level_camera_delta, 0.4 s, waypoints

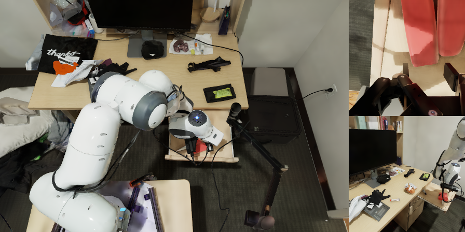R 182 1105 402, 27 96 5, -18 0 98, 53. Camera 1080, 0 89 45, 100 0 0

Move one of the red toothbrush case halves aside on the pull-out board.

R508525502500500499501
